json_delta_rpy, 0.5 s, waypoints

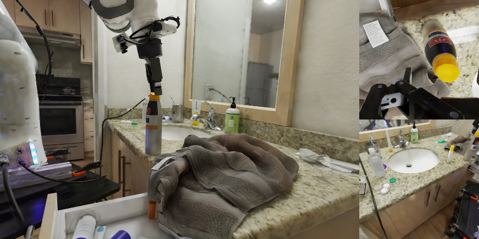R 375 247 187, 10 14 -99, -77 64 1, 88. Camera 813 -241 205, -57 81 -14, 81 58 4

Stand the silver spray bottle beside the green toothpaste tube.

{"arm": {"position": {"x": -4.6, "y": -2.8, "z": -32.3}, "rotation": {"roll": -0.2, "pitch": -0.4, "yaw": 0.4}}}
